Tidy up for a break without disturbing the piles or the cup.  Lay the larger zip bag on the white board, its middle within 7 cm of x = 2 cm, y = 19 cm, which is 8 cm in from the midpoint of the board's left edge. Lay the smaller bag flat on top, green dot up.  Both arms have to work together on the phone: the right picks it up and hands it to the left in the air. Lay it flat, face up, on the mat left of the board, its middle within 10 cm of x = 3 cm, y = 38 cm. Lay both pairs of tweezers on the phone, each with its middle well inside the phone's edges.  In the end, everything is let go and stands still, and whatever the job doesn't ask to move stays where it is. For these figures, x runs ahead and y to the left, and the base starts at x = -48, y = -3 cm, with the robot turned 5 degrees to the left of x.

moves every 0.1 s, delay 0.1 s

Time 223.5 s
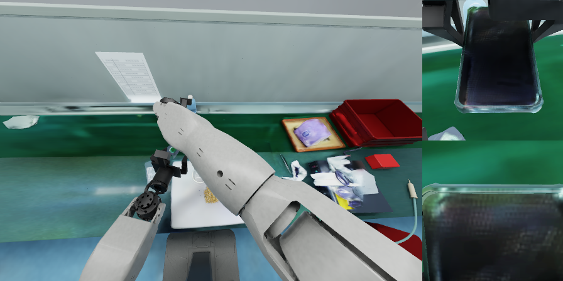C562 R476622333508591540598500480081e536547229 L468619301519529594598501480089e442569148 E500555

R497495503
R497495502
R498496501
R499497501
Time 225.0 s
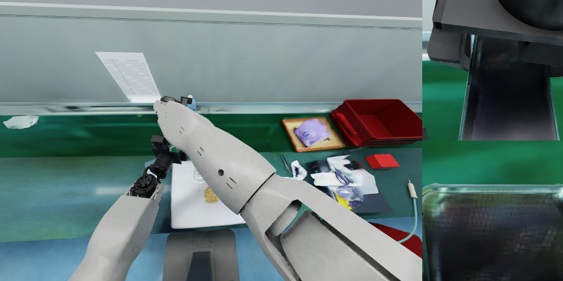C562 R476621333508591540598500479081e536547229 L468617315524527593597484480089e444570160 E500555

L504510508
L502510504
L502507503
L504502502
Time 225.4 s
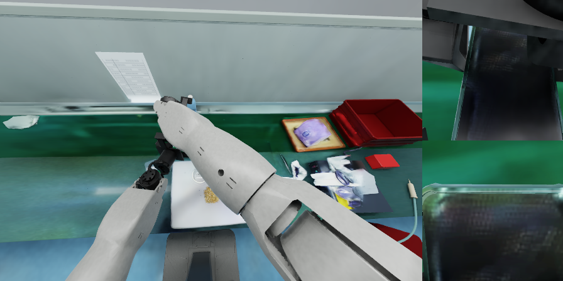C562 R476621333508591540598500479081e536547229 L469621318525528593596481480089e444569165 E500555

L504498501
L507496500e495499501
L510497498e495499501
L511497498
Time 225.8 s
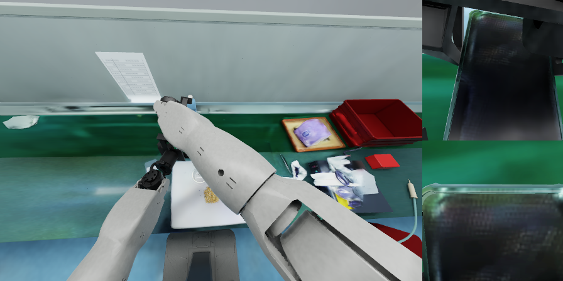C562 R476621333508591540598500479081e536547229 L472622318525528593596481480089e444569166 E500555

L505498499
R499498500 L504498499
L503497500
L502497500
L502497500
L501498499
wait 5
L500500500500500502500
L501500500501500504500
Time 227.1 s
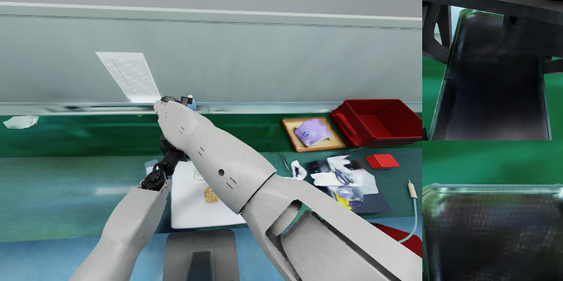C562 R476621334508591540598500479081e536547229 L473622317525528593596481480089e443569166 E500555

L503501499502500506500
L504501499502500508500
L504501499502501508500
L504501500502501508500
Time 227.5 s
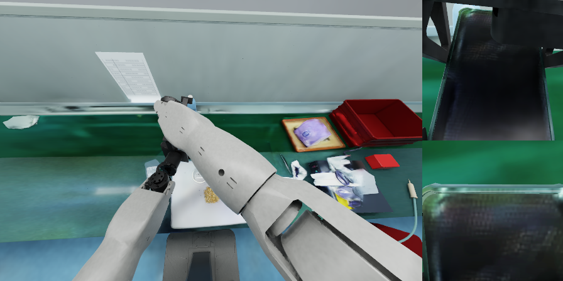C562 R477621334509591540598500479081e536547229 L474623317521529593598490481089e443569166 E500555

L503501500502501507500
L502500500502501505500e492498504
L501500500501501503500e493499503
L502499500
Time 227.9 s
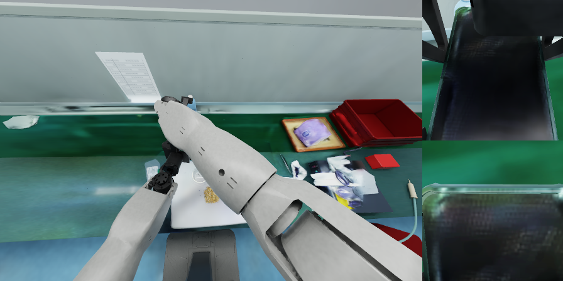C562 R477621334509591540598500479081e536547229 L474624317519529594598500481089e442569166 E500555

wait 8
L500498500
hold
L500498500
L500498500500500500475
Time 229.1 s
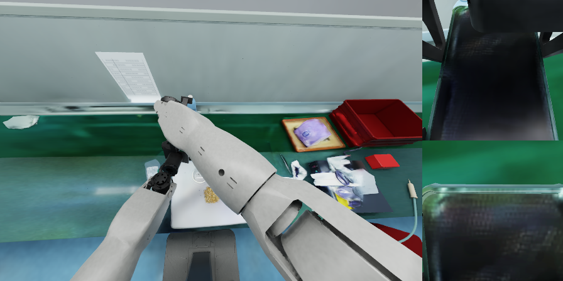C562 R476621334508591541598500479081e536547229 L474624317519529594598500480089e441569167 E500555

L500498500500500500475
R498499500 L501498500500500500485
R498499500 L501499500500500500485
L501498500500500500485
L501498500
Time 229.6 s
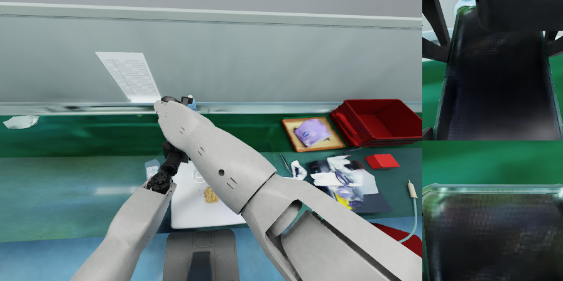C562 R477621333509591540598499479081e536547229 L473624317519529594598501480081e441569167 E500555

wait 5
R499498501
hold
hold
hold
hold
R500498500
hold
R500498500500500500514
R500498500500500500511
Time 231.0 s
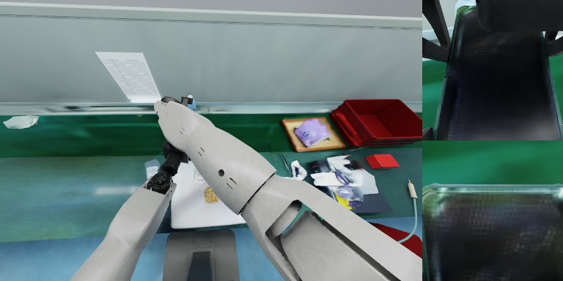C562 R477622333509591540598500479081e536547229 L473625317519530594598501480081e441569167 E500555

R500498500500500500508
R502498500
R502499500
R501499499 L499498500
R502495503 L499498500
R503491506
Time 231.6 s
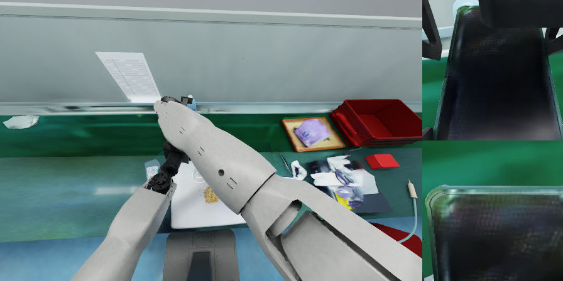C562 R476621334508591541598500479090e536547229 L474625317519530594598501480081e441569167 E500555

R511483512499500500500 L499498501
R519477517499499500500e487502493 L499498501
R533485507497497500500 L491500494500503500490
R545497495495496500500 L484500488500506500490
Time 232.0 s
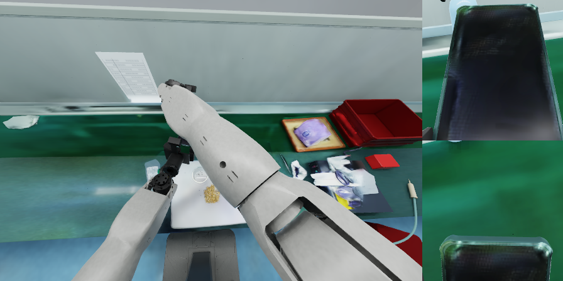C562 R480611342507591542598502481090e535548229 L475625316521530593598500478081e440569166 E500555

R565510484502496497500 L471502477499512501490
R554516486504499496500 L466504481499508502490
R557520478507498496500e550520465 L459508475498511504490
R535514483505498497500 L471504482498508502490
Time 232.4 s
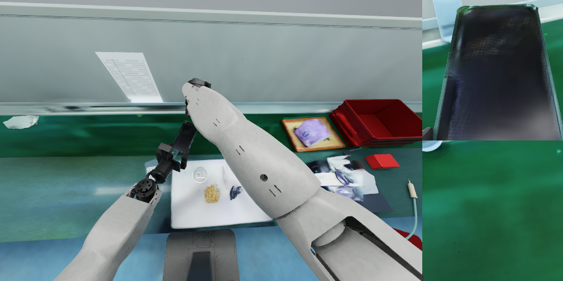C562 R498610340505589545599502486090e549552224 L468628307535532588593500463081e429569161 E500555

R543513478505497498500 L473500477499513501490
R533513483502498498500 L476499483500510501490
R548510481505497497500e542507470 L468502475499513502490
R540510486504499497500 L468504481499509503490
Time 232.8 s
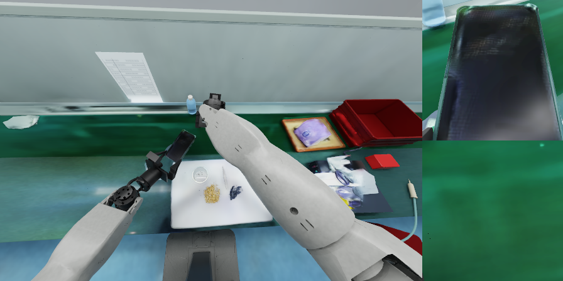C562 R507614334502585552600503492090e562557215 L462629297550535579585499447081e417567156 E500555

R550513479502499498495 L461505474499513503490
R535515482500499498495 L471503482499510502490
R544514478501497498500 L465504473499515503490
R562516474500496497493 L454509462498520504490
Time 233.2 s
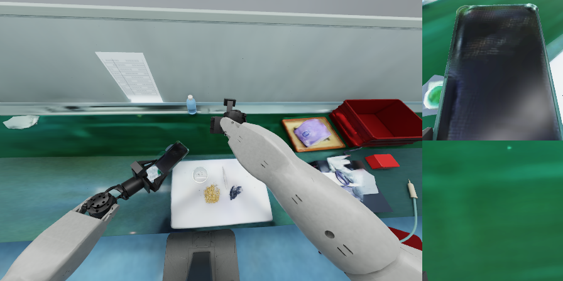C562 R521616330500583556600503495085e575557207 L451632286562539568574499433081e403562153 E500555

R573516469499495498493 L445513453498524504490
R584519467496496496490 L435517457498522506490
R584520465493496496494 L440519460498522507490
R579518465490495497490 L455521467499523506490
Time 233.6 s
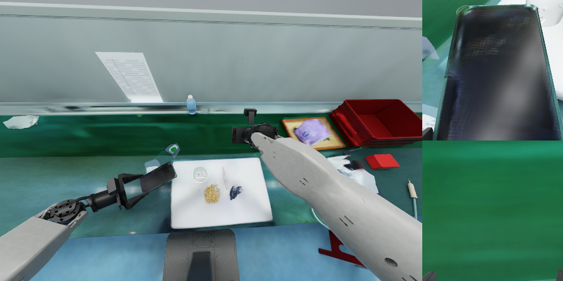C562 R543621322497584555600502502072e594553199 L433639266580544542547499412081e388555154 E500555

R577516467487495498493 L465521477500523505490
R576515468478496496490 L473520489501519504490
R575514469470496495493 L476519494501516504490
R573509477478496496490 L483516501501509502490
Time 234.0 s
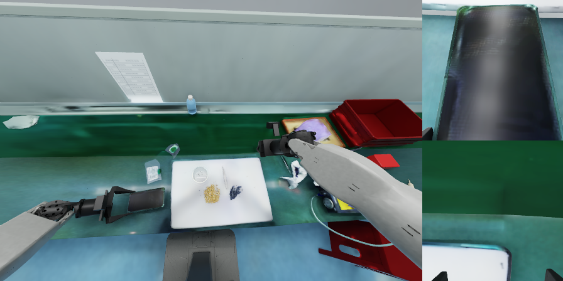C562 R570629308495595530599502511058e611544196 L422650252586550512514499401081e383552162 E500555

R574506480488496497493e540456513 L492512505501504501490
R580505478493496496492e539458502 L499507505
R583505478496497495500 L500504503
R563504482497499495500 L499502502500499500514
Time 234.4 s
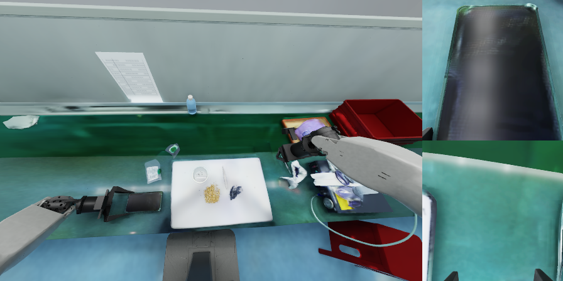C562 R593632301494599513598503519045e623531202 L418654252585552506507500400081e385553169 E500555

R541503487498500497500 L500501502500499500510
R516503492e508488502 L500500502500499500508
R508503495e505491503 L498499503
R509496502 L497499502
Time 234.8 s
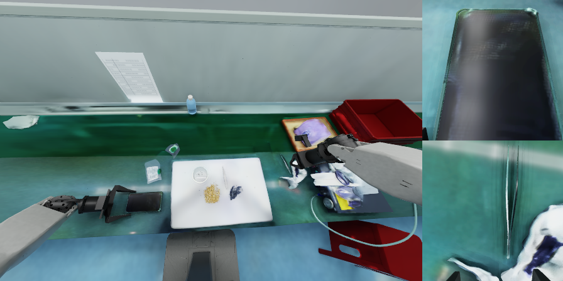C562 R604636295496599509598502521044e628525200 L420654252586551505506500400089e386554170 E500555

R509495504 L496500502
R509498500 L497500501
R509500497 L498499501
R507500498 L499498501
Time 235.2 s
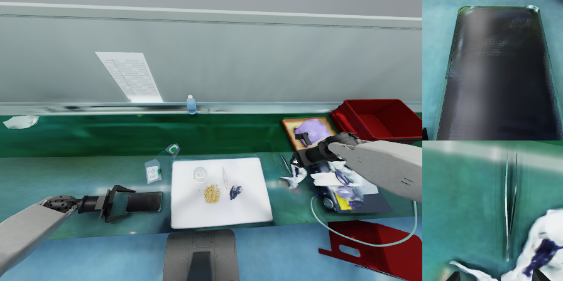C562 R605634297496599511598502521044e628525201 L419655252586551506507500400089e386554170 E500555

R504500499 L500498501
R502499499
hold
hold
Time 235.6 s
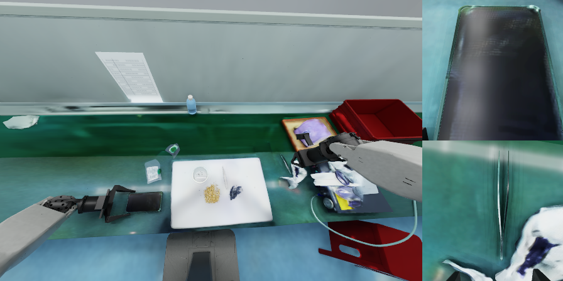C562 R606634297497599511598501520044e629524201 L419655252586551506507500400089e386554170 E500555

hold
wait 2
L500493500
L500487500
L505476501500503501500
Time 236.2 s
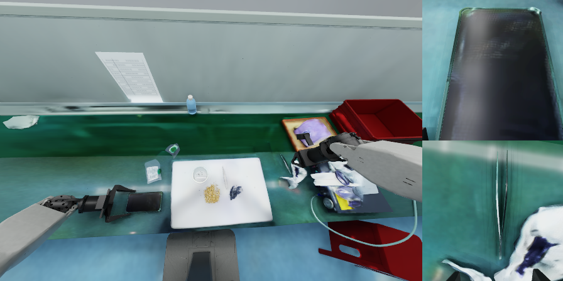C562 R607634297497599511598501520044e629524201 L420654253586551506507500400089e385553169 E500555

L506469500500504503500
L521467503501511507500
L535469506501518510500
L550471511502523513495
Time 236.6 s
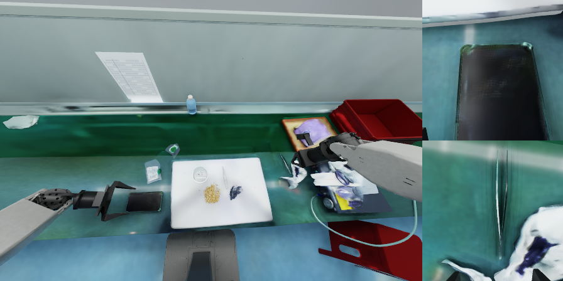C562 R607634297497599511598501520044e629524201 L425643253582557497497499400089e380550167 E500555

L561467520505525513495
L564470522508526513488
L564475522508526513491
L566484520509526512488
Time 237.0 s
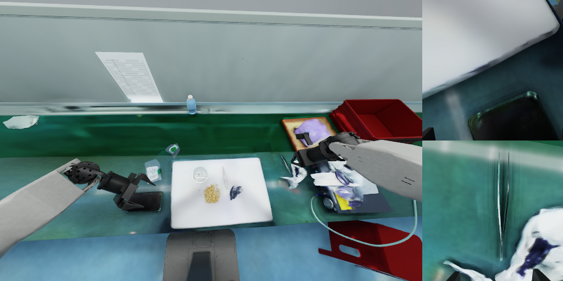C562 R606634297497599511598501520044e629524201 L446635258562574473462499408077e383550179 E500555

L569489521510526511492
L571492520511526510487
L571492521512525509492
L568493521513525509488
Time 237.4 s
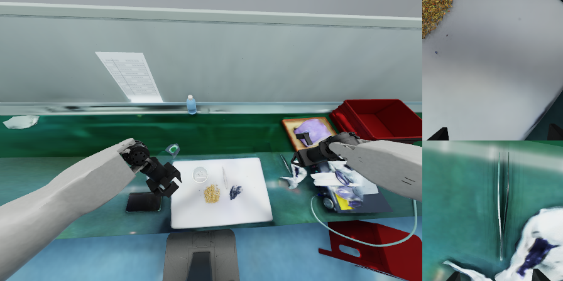C562 R606634297497599511598501520044e629524201 L471633265535587465430499428060e398553196 E500555

L567494520513526508492
L569493520514526506489
L570492520514526505494
L567491518514524504500
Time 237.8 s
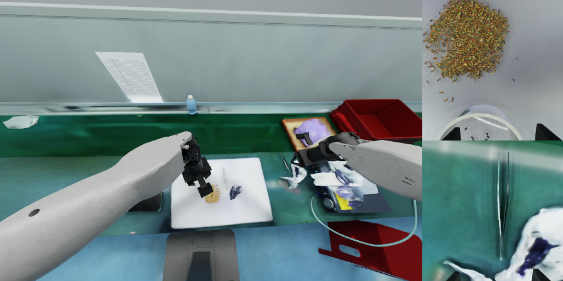C562 R606634297497599511598501520044e629524201 L496633273511596473409499459045e418553211 E500555

L564491518514523502500
L547492513510517501500
L531493509507511501500
L513495506504505500500
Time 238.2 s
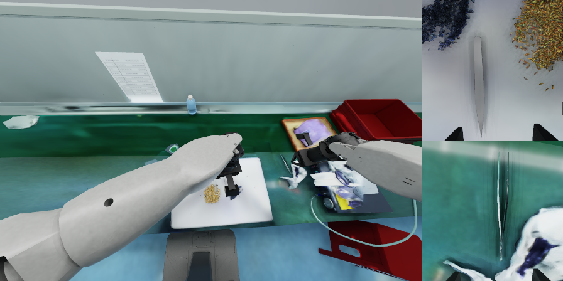C562 R606634297497599511598501520044e629524201 L520631279502599488401501487044e435551220 E500555

L498500503
L496501501
L497501501
L498500500
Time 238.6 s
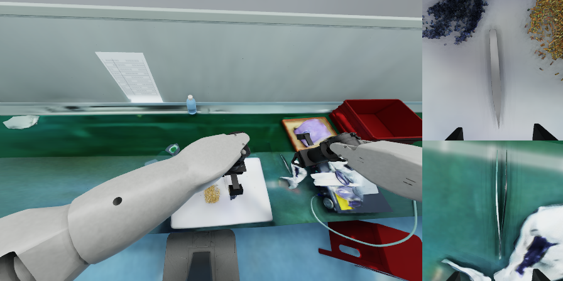C562 R607634296497599511598501520044e629524201 L521630281502599490401501490044e437550222 E500555

hold
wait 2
R500506504 L500509500500499500500
R500512508 L501518499
R500524515 L502532498499497501500
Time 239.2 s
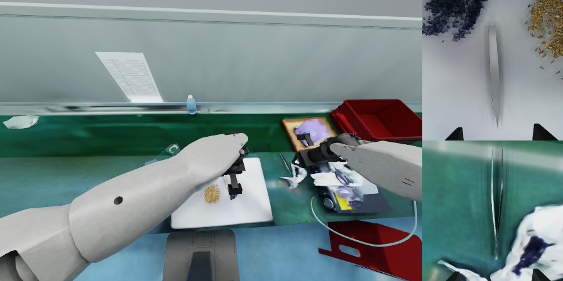C562 R609636296498599511598500520044e627525202 L521632282502600491401501489044e438550222 E500555

R494531523500501501500 L504542495499496501500
R493531524e470514532 L508536493
R490529520e471511530 L507526493
R494520515 L504516498
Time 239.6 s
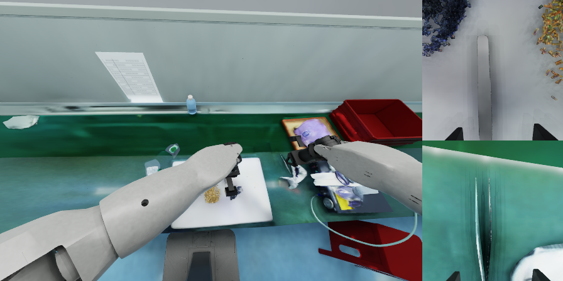C562 R608650302498600509598500519044e618531210 L520648280501599490401499485044e444551220 E500555

R499513511 L502510499
R498509504 L502504501
R500500500 L500500500500500500500 B500500500
R500500500 L500500500500500500500
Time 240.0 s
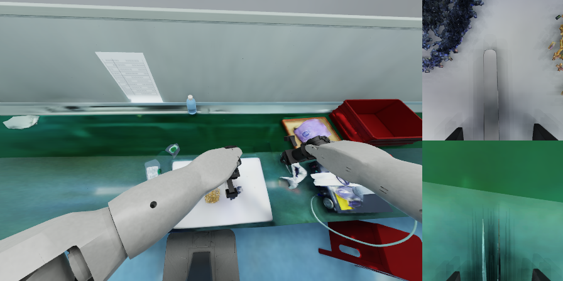C562 R607655305498599510598500519044e611534215 L521651280502599489401500485044e446551220 E500555

hold
hold
hold
R498499500
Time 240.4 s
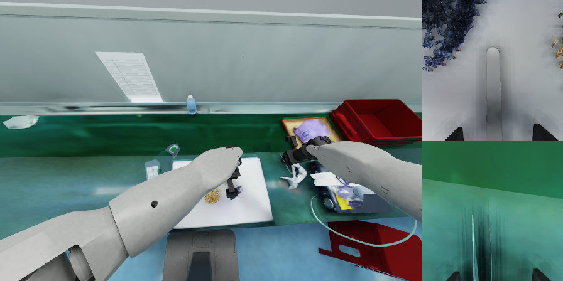C562 R608655305498599510598500518044e611534215 L521651280502599490401501485044e447551220 E500555

R497499500
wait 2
R499500500
R498501500
R497502500
R497502500
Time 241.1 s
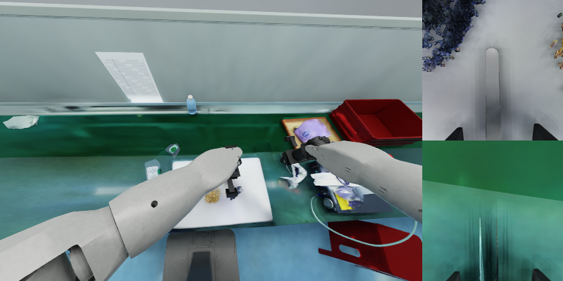C562 R607655305498599510598500519044e611534215 L521651280502599490401501485044e447551220 E500555

R498502500
R499501500
R499501500501500500495 L500499500500500500495
R499500501501500500495e501496503 L500499500500500500495
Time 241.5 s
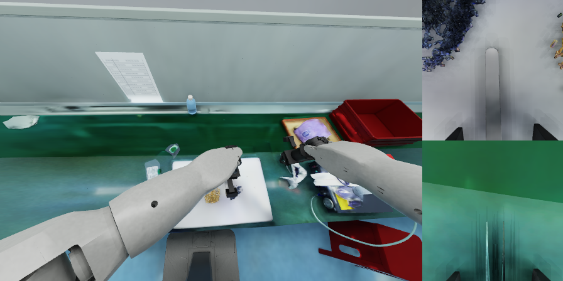C562 R606656305497599510598501518043e610534216 L521651280502599490401501485043e447551220 E500555

R499499502501500499490e501495503 L500499500500500500490
R501499502501500499490 L500499500500500500490
R502499501501500499490 L500499500500500500490
R501499500500500500490 L500499500500500500490
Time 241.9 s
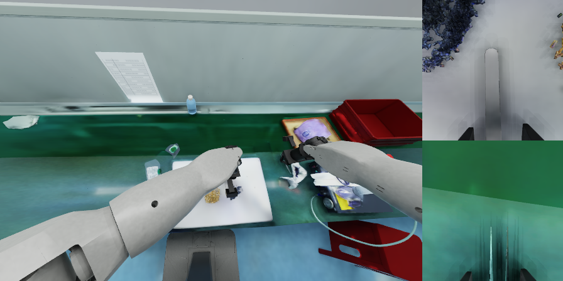C562 R606656306497599511598501519028e611533216 L521651280502599490401500486029e447551220 E500555

R501499499500500500490 L500499500500500500490
R501499500500500500490 L499499500500500500490
R500499500500501500492 L500499500500500500491
R501498500500501500494 L500499500500500500492
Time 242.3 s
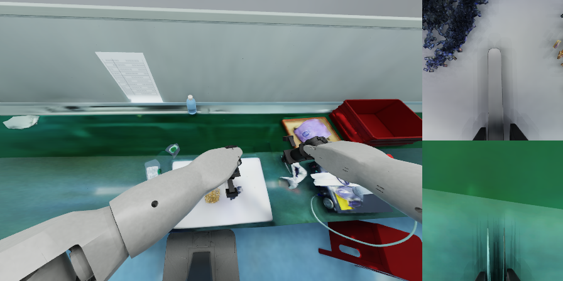C562 R606656306498599512598500519011e611533216 L522651280503599490401501485013e447551220 E500555

R501499499500500500495 L500499500500500500494
R500499499500500500495 L499499500500500500495
R500499500500500500495 L499499500500500500495
R500499500500500500495 L500499500500500500495
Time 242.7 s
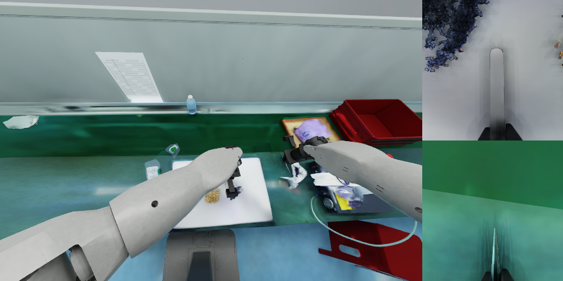C562 R606656306498599512598500518007e611533216 L522651280503599490401501485010e447551220 E500555

R500499500500500500495 L501498500500500500505
R500490500500500500505 L500490500
R500481500 L499481500
R501476500 L502476500
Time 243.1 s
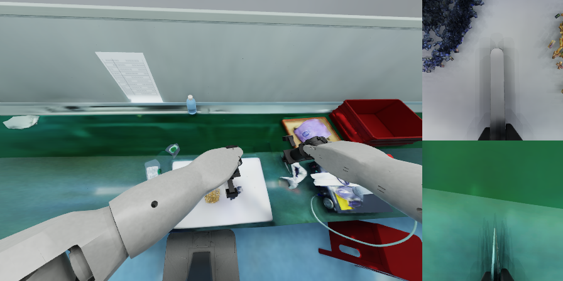C562 R605655306497599512598500519007e612533216 L521650280501599490401500486010e446551220 E500555

R506475500 L501476501
R505484500 L500485501
R502493499 L501493501
L501497500
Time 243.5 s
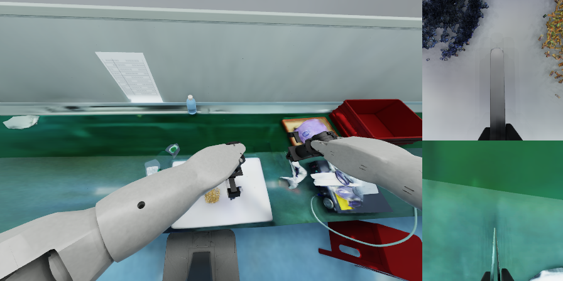C562 R607647307498599513598500518007e617529213 L522643280502600490401500487010e442551220 E500555

R498500498 L501498500
hold
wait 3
L493492498500496500500
L485485496500493500500
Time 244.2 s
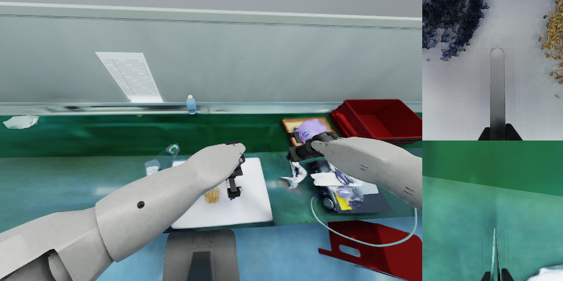C562 R607647306498599512598500518007e617529213 L522642280502599490401500485010e441552220 E500555

L469480492500487500500
L471489492500489501500
Re502493506 L463489488499487501500
Re502492507 L473492491499490501500
